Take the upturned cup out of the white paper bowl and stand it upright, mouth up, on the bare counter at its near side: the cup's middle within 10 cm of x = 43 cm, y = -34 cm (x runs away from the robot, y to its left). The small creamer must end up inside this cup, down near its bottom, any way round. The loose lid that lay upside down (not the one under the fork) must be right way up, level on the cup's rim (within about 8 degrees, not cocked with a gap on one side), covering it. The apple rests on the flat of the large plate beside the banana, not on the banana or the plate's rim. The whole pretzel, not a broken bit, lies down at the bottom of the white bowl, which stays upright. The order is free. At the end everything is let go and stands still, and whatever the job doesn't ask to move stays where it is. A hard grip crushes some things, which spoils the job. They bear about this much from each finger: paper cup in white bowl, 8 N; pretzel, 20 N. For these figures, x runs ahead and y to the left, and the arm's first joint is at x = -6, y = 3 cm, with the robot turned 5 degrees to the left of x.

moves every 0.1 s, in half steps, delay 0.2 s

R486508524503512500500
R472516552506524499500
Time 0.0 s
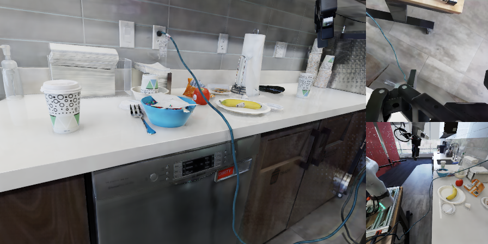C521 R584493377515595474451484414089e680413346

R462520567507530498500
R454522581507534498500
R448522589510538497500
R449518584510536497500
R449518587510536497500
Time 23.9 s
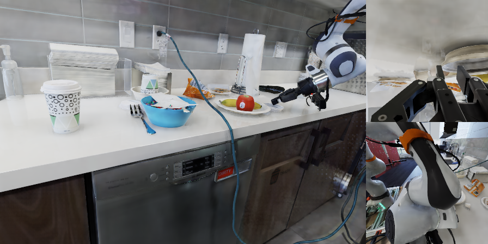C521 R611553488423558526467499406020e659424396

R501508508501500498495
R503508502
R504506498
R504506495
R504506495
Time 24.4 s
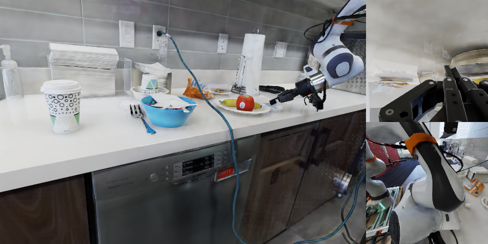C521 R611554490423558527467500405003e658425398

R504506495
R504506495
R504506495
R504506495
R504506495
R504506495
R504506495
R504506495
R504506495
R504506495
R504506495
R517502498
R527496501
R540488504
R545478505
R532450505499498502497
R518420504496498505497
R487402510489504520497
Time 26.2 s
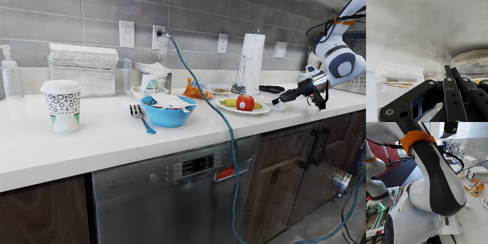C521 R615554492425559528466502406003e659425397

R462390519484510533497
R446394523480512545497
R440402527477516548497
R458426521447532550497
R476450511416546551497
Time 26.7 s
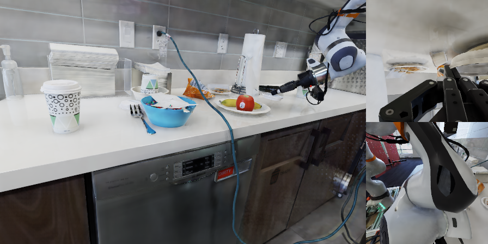C521 R611542497420552529462493408003e660424395

R488466503393554551497
R493472499383558551497
R494472498379560552497
R492470497378560551497
R492470497377562553497
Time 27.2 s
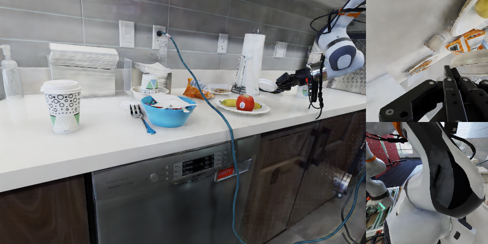C521 R608538499416546530445433450003e660424396

R492470497377562553497
R492470497377562553497
R492470497377562553497
R494472495377562553497
R494472495377562553497
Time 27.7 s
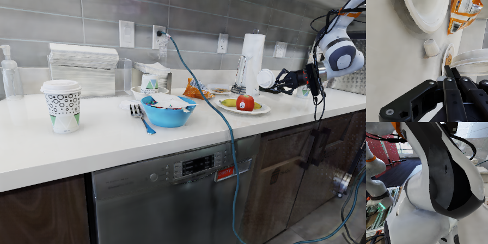C521 R608538499416546530461412526003e660424396

R494472495375562552497
R495474493374562553497
R497474495375562552497
R497474495375562552497
R495494493402546550497
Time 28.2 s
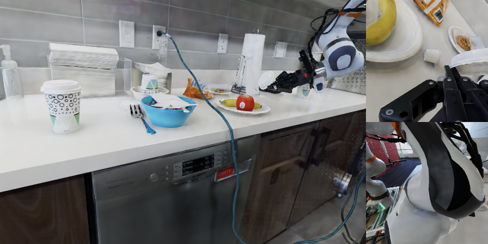C521 R608538500416545530508455589003e660424396

R494514495432532548498
R495534493452522548498
R497546495460516547498
R497538498472510539498
R494524501480506528498
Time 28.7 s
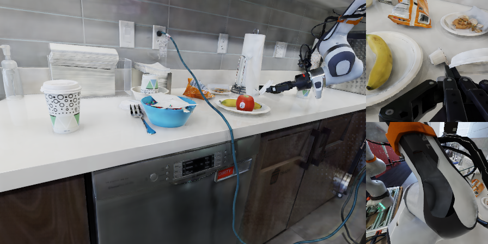C521 R607543499413539531537508593003e660427400

R491506505488504521498
R489498507492502517498
R490490503493500512518
R493488499494500511518
R493484499494500511517
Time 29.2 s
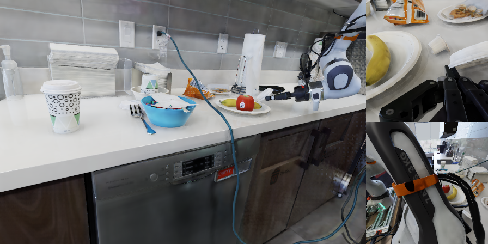C521 R608552499411533532539519590003e660433408

R494478501496500512508
R511472496497500510500
R530468491497500510500
R530470488497500510500
R536472480497498510500
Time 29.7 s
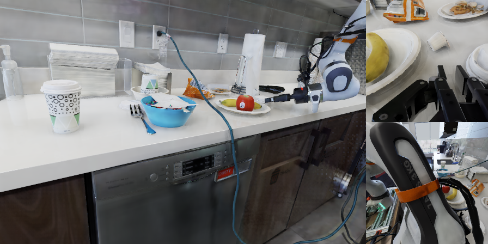C521 R608553499411532532539520590021e660434410

R535474472497496508500
R533476468497494508500
R525474469498494506500
R521474471498494506500
R518474471498494506500
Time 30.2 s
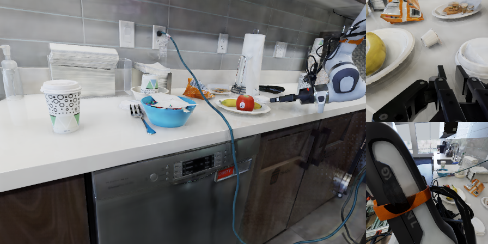C521 R615553499411531533541521589021e663434410

R518472471498494506500
R519472469498496506500
R521470471498496506500
R520470468498496506500
R516468470499494504500
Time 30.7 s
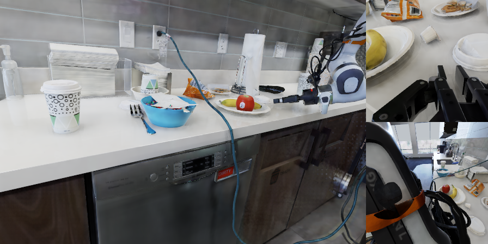C521 R619554498411531533540522589021e664434410

R510468472499494504500
R504466472501496506500
R500466474501496506500
R500466474501496506500
R501466476499496507500
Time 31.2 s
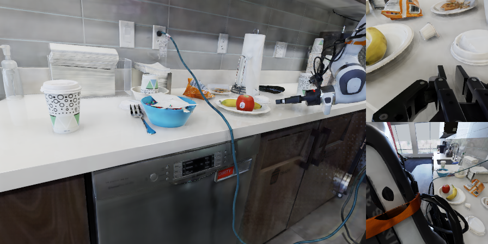C521 R621554497411531533540522589021e665434410

R502470478
R504478485
R502488491
R500496497
hold
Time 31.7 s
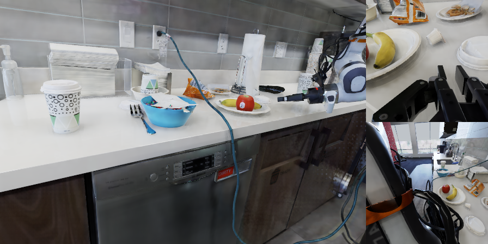C521 R621550494410529531538522590021e666432408

R498504503
R498506503
R499506504
R499506504
R486486492504488488500
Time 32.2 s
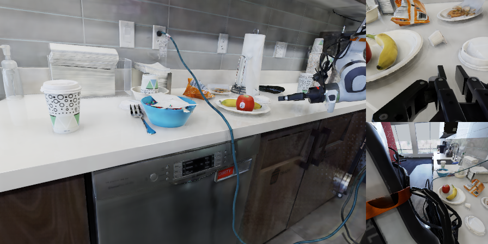C521 R621549494409529531538523590021e666431407

R473466479510476477500
R463446473516468467500
R457432474518466461500
R457426471521466458500
R460426471521466458500
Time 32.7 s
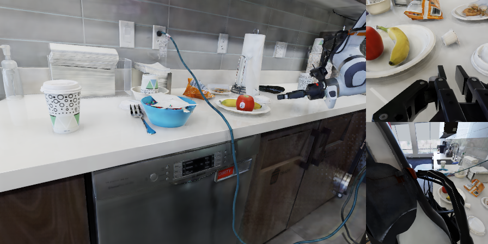C521 R617546490409535520528517595021e665428403

R464430469521466458500
R465434467519468459500
R460438466523468462500
R455440467524466463500
R443446465527464466500
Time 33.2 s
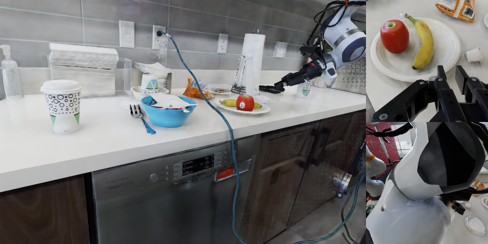C521 R609532483417555503504502600021e663420388

R435448466529464470500
R426454467531464474540
R424458468531464476540
R444472481524474483540
R442472482524474483540
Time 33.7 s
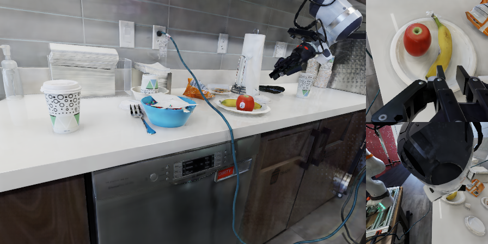C521 R598522474430571492477488597028e662416377

R439472480526470483535
R449476487523476487527
R438470484524474486518
R432468479527470485509
R443472488523476487500
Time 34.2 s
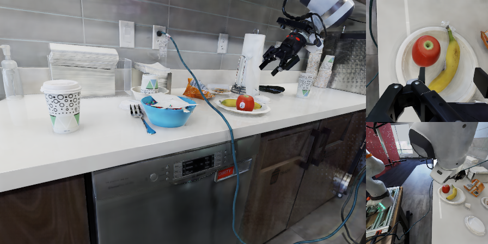C521 R587518467439579488457480588071e661414372

R434468483524474489500
R431466481527470485500
R443472488521476489500
R434468483524474489500
R429466480526470487500
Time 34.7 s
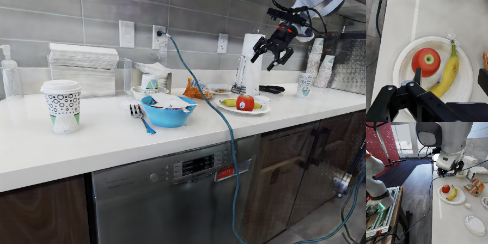C521 R577513462450585488439475575077e660414370

R440472486523476490500
R428468484523472490500
R422468482527468488500
R435474489522474492500
R420476488523472493500
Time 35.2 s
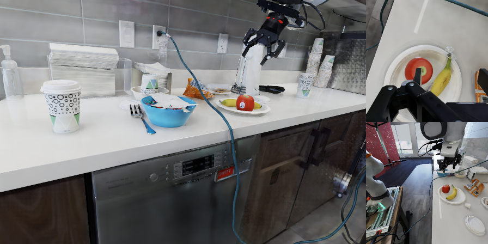C521 R568508457460591490424473559077e658414368

R412480492526470493500
R422486499522474495500
R408492501525472494500
R399496505527470495500
R407500508524474496500
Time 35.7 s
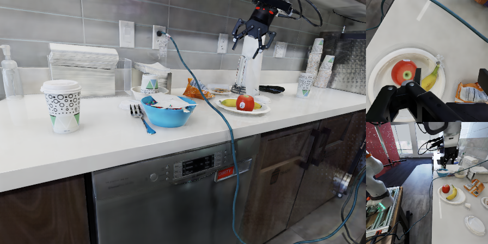C521 R556504452469595497412472539077e655414367

R397502508524472499500
R390504510527470498500
R397504511526472500500
R390506510524472501500
R385508513527470501500
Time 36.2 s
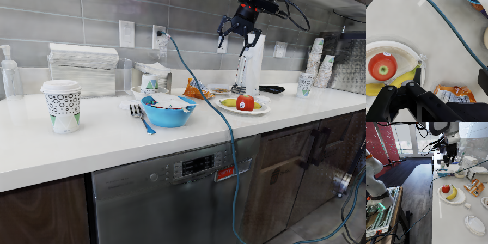C521 R544504451473596506406472520077e650416370

R390508513524472501500
R384510511524470501500
R379510511526468503500
R387508510524470501500
R383510509524470501500
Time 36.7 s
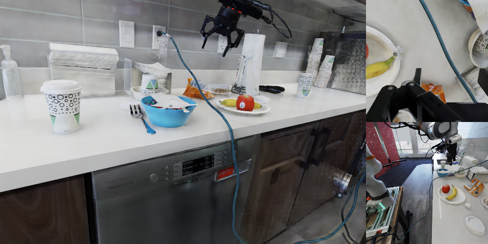C521 R529505452474595517404473499077e643419375

R379510508527468501500
R386508509523470503500
R381510508524468501500
R377510510526468503500
R387510510524468501500
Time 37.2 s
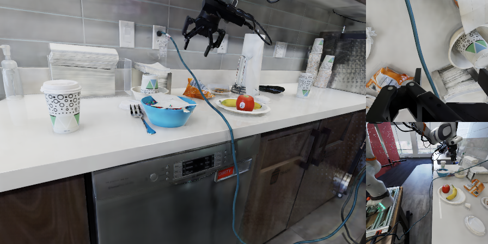C521 R513506452472592528405478479077e634424379

R385518513527468501500
R383526519528466500500
R390528520527468501500
R390540526527468501500
R395546529528468500500
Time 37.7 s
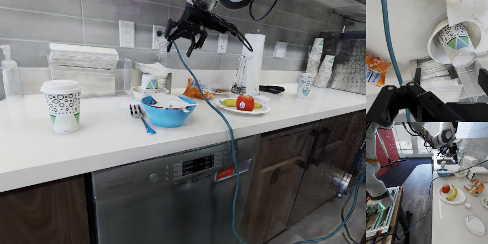C521 R498509454469587537409484461077e625431383

R402546530527470498500
R419536522520476501500
R427530518517480501500
R435524518516480502500
R439520516514482501500
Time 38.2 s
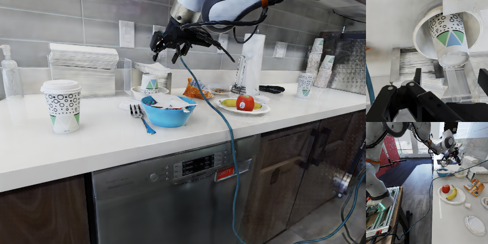C521 R486517458466582545415493448077e615440386

R444520512514482501500
R447518509512484502500
R449516506512484502500
R453514504512486502500
R455514505510486503500
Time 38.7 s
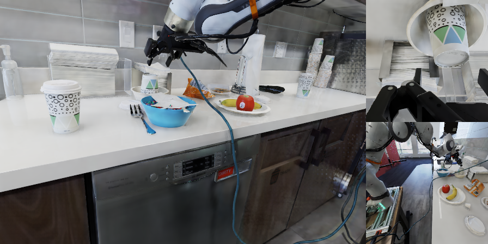C521 R480520461464580548418497443077e611446387

R456514504509486502500
R460512502509486502500
R464508500506488502500
R468504498506490502500
R471502495506490502500
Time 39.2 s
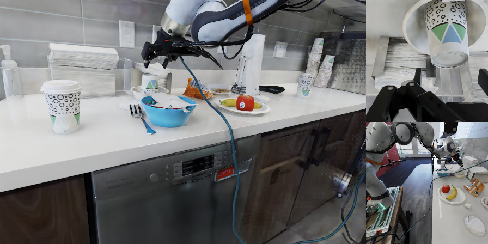C521 R477523463463578550419499441077e609449388

R472502496504490501500
R474502495503490502500
R478504495503492502500
R486504499
R493504499
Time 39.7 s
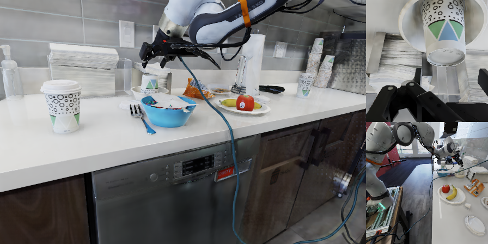C521 R475523462461577551421500439077e608451388

hold
hold
hold
hold
hold
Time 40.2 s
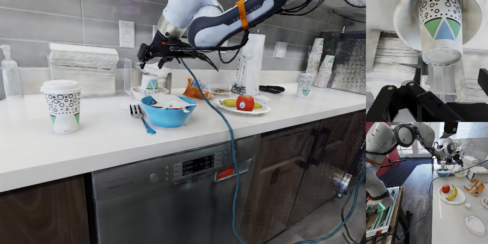C521 R473523463460576551422500437077e607452388

hold
hold
hold
hold
hold
hold
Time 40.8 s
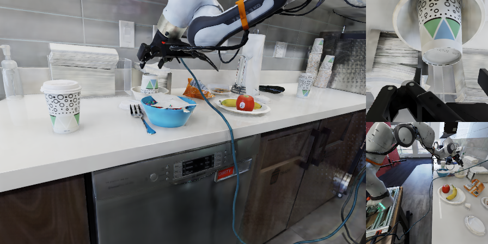C521 R473523463460576551422500438077e607453388

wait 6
R495510519
R488520541
R487536538
R485550534
R484554523500500500490
R482550514500500503490
R480540512500500503492
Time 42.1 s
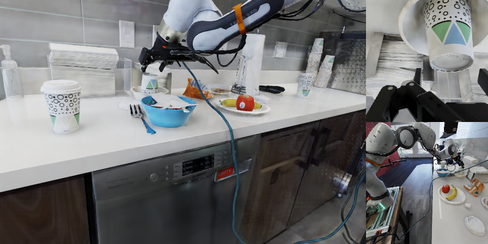C521 R474528466461577550422501438076e606455390

R481532511
R481520511
R481516511
R483514509
R483516509
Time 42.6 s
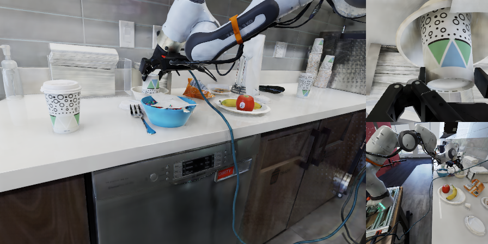C521 R474535466461578549422501437067e604459391

R484518508
R485520506
R488520506
R488514506503502505500
R488510506503502505500
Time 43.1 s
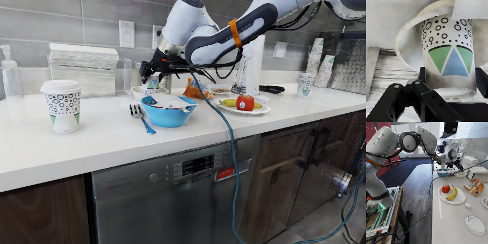C521 R474538466461578549423501437067e603460391

R488506506502504504500
R489506504
R489506504
R491506505
R491506505
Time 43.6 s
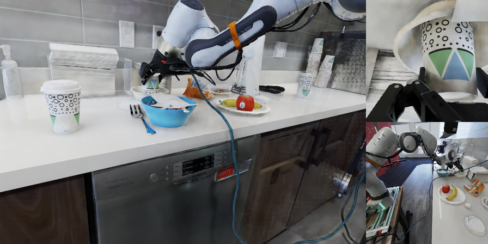C521 R473539466461578549423501436067e603461391

R491506505
R493504505
R498504503
hold
hold
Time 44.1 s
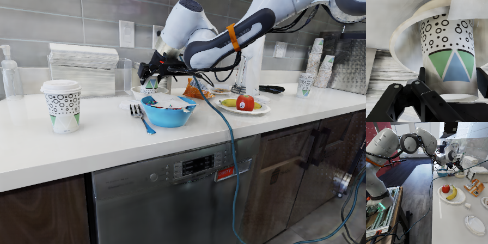C521 R472539467460577550422500438067e602462391

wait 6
R503504500
R504506498
R504506498
R504506498
R504506498
R504506498
R504506498
R504506498
R504506498
R504506498
R501488498
R501470498
R500442500
R500414500
R501384498
R501366496
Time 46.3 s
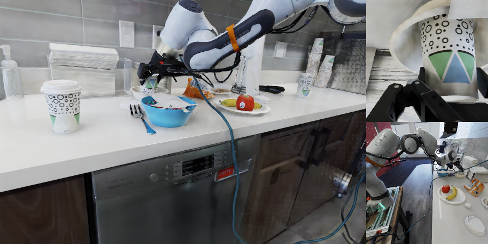C521 R472537468460576551421500438067e603462391

R500392490
R502426488496496499500
R502458488496496499500
R503478490494496498500
R505480491494496498500
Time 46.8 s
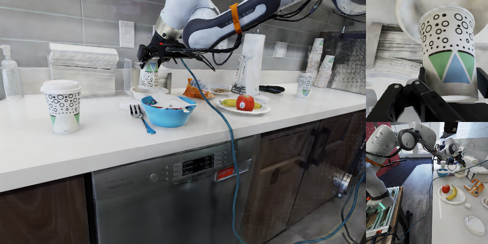C521 R471523468460575553421501439067e604457389

R503480490494496498500
R503478492
R504480495
R502486497
R501494498
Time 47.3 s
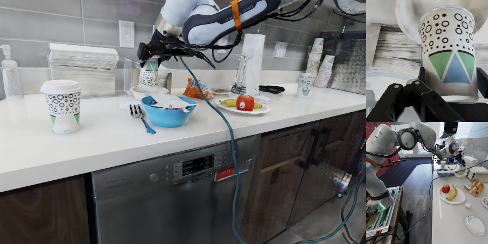C521 R472522467460576551421500438067e605457390

hold
R502506501
R502506501
R500504500
hold
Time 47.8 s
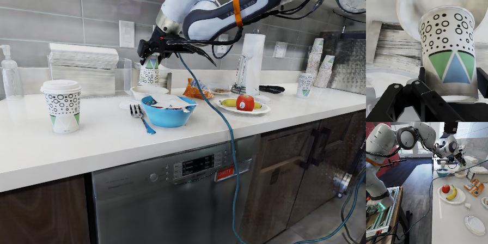C521 R472520467460577550422500438067e605456389

hold
hold
R500458500
R500414500
R527388491500492490500
R555378482499488479500
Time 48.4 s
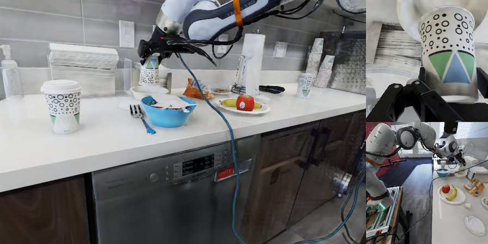C521 R472519467460577550422500438067e606454389

R578404475497482472500
R593434469496480466500
R592464471495482468500
R596478469495482468500
R598482470496480466500
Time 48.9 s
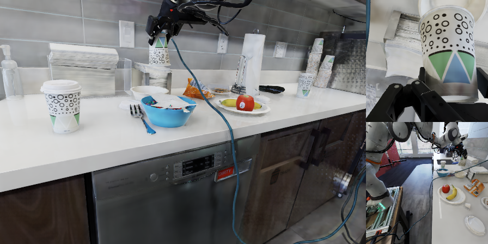C521 R481500464467582546428509431067e613444387

R594482472495482468500
R597480475495482468500
R601480478495480468500
R593482482498482470500
R597486490498482470500
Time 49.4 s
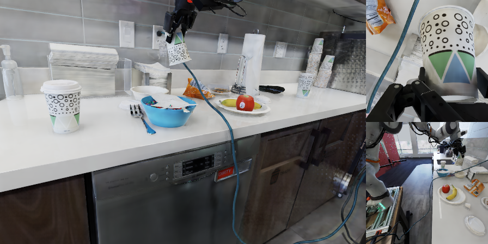C521 R497497459480590540441521422067e620435384

R600492493496482469500
R595496496495484471500
R596502505497484472500
R598506509497482472500
R597508513497482472500
